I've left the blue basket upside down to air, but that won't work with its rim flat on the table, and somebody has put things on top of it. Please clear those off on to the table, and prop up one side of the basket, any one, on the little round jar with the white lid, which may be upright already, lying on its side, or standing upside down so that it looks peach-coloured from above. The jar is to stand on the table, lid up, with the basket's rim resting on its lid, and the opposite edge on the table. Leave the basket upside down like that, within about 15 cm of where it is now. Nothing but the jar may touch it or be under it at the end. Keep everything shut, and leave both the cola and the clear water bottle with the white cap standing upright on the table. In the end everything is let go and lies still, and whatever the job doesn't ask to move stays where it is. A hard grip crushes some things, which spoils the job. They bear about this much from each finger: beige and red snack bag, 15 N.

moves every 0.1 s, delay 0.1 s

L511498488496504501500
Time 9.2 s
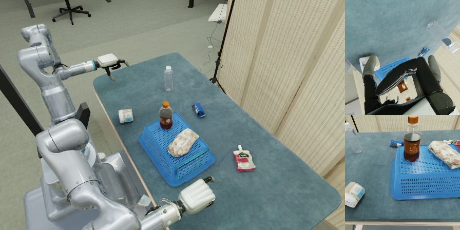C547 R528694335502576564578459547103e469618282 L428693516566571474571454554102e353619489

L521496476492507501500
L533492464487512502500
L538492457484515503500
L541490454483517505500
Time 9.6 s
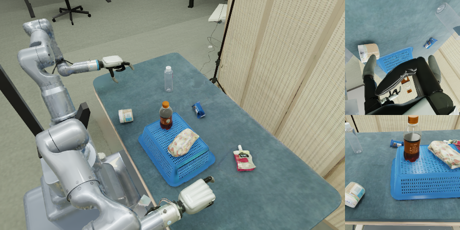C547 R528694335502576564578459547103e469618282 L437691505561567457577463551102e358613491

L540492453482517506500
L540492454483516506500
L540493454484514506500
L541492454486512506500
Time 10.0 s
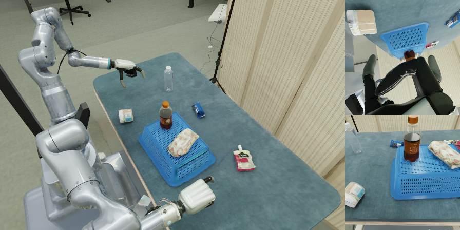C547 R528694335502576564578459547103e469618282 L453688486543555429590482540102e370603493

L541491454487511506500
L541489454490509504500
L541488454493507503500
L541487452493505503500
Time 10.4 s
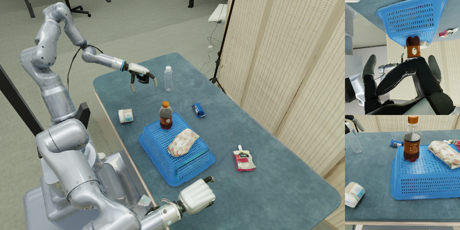C547 R528694335502576564578459547103e469618282 L470684468529545416595494530102e383598492

L541486452494504503500
L540486452495503502500
L539487451496502501500
L528497459
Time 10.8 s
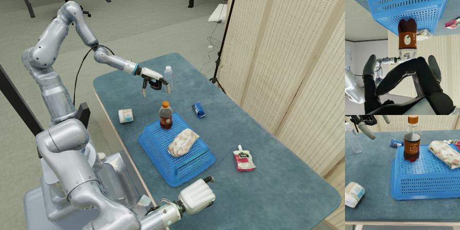C547 R528694335502576564578459547103e469618282 L488679448524540412597499526102e399597489

L518506467
L507509483
L502503493
hold
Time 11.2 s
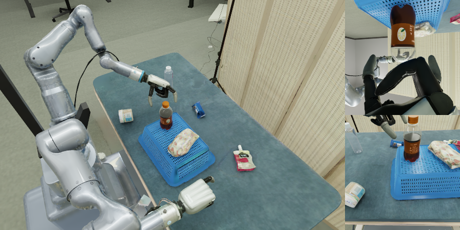C547 R528694335502576564578459547103e469618282 L492680439523539411597500525102e408599486

hold
hold
L501507494
L503514488
L504518481
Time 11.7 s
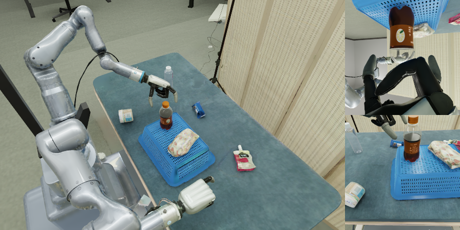C547 R528694335502576564578459547103e469618282 L493682438524539411597499525102e410600485

L505518481
L504514485
L503511489
L502506495500500500460
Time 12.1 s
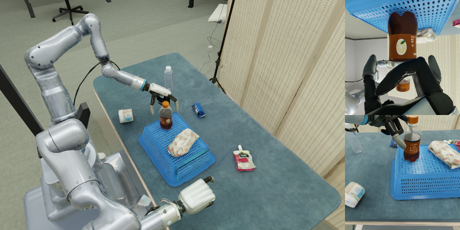C547 R528694335502576564578459547103e469618282 L494688432523539411597499525102e415606483

L500502497500500500460
L500500500500500500460
L500500499500500500460
L500500499500500500460
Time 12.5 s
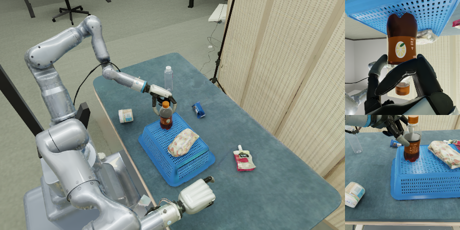C547 R528694335502576564578459547103e469618282 L495689431524539411597499525059e416608482

L499500499500500500460
L499500499500500500460
L500489500
L500478500
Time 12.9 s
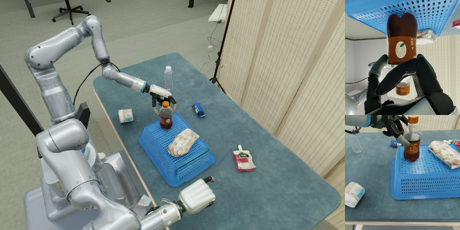C547 R528694335502576564578459547103e469618282 L494688431523539411597500525058e416607482

L502472500
L503472500
L502484499
L502492500
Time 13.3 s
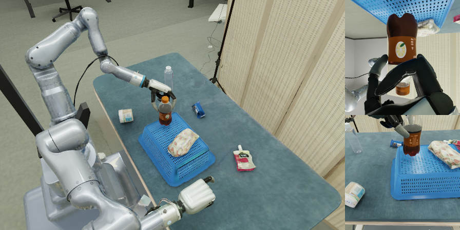C547 R528694335502576564578459547103e469618282 L494680431523540411597500525058e415599482

L501497500
L501497500
L502497500
L502497500
L502497500
L501498500
hold
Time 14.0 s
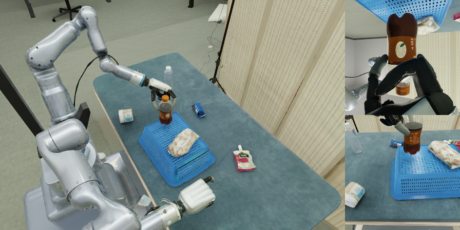C547 R528694335502576564578459547103e469618282 L494679431523539411597500525058e414598482

hold
hold
L500502515500496500490
L500504530499492500490
L500506548500485501490
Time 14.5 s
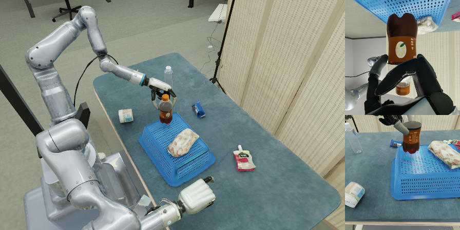C547 R528694335502576564578459547103e469618282 L494679434526539412596500528058e414598482

L500507557500480501490
L501510559500477501490
L500514557500477501490
L504523553500477500490
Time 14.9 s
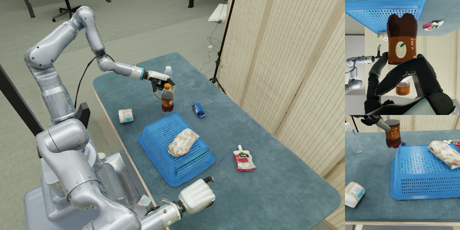C547 R528694335502576564578459547103e469618282 L496682458552538424582500557058e412602484

L506531550500478500490
L508537546500480501490
L509538544501481501490
L510540541501484500490
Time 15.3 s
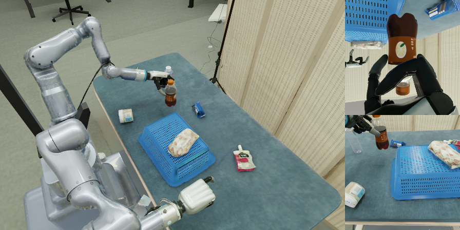C547 R528694335502576564578459547103e469618282 L499694475570539440565500576058e415612483

L509542539501486500490
L506540529500491501490
L504536518500495501490
L501527507
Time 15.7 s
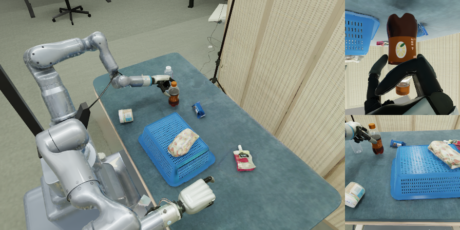C547 R528694335502576564578459547103e469618282 L503709489579539453551500586058e418625480

L499521502
L499511501
L499505501
L499502501500500500540
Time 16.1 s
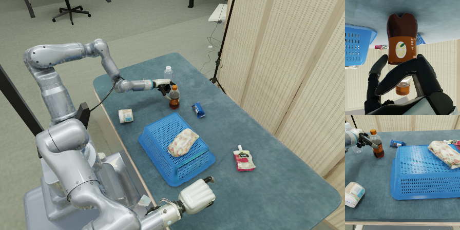C547 R528694335502576564578459547103e469618282 L503715490579539454550500586058e418632478

L499502501500501500540
L498502501500501500537
L497503500500500501516
L498502500500500501509
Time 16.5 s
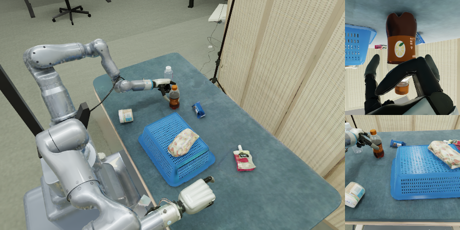C547 R528694335502576564578459547103e469618282 L503715490580539453551499586091e418632478

hold
hold
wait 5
R502500515499505502500 L491490505
R505500530497510504500 L483480510
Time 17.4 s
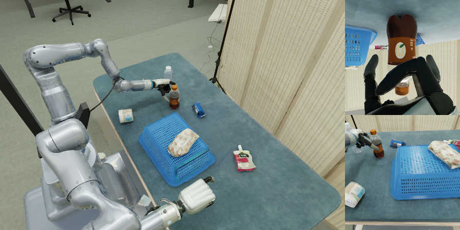C547 R528694336503577563579459546103e470618283 L502715490579539453551500586094e417630479

R506498547498516508500 L482468514
R507498551498521510500 L485463511
R505498554500523512500 L492463506
R506498550499525511500 L497467503
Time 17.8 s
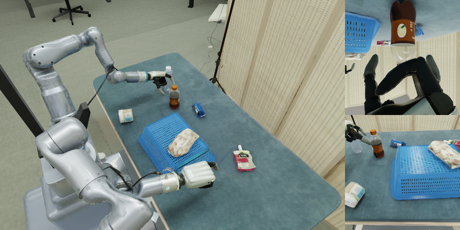C547 R531693353510582556591469528103e477625292 L496703494579540453551500586094e413620485

R503494548499525511500 L501480500
R501491547499524511500 L501492500
R494488545498524510500
R485487545497524510500
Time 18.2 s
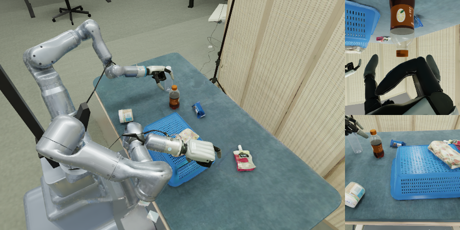C547 R533690370517586548598483495103e488638322 L496696494579539453551500586094e411614486

R473491545496523510500
R467494544496523510500
R461500543496521510500
R460499541495519509500
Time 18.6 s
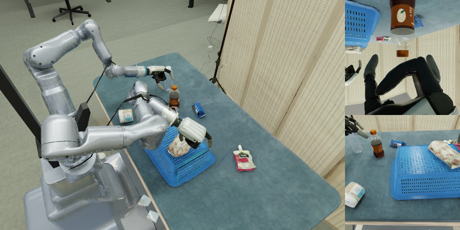C547 R522687390520591536591496459103e483635362 L496696494579539453551500586094e411614486

R468512531498511506500
R480519520500504503500
R491514507e490498511
R496504504e497495505
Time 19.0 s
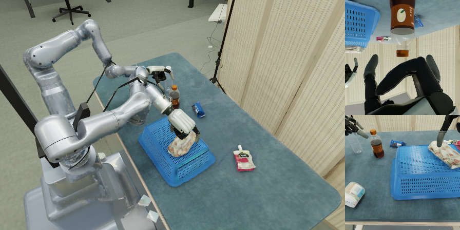C547 R513692398519593532586501449103e473632378 L496696494579539453551500586094e411614486

hold
hold
hold
R501509500
R501519500
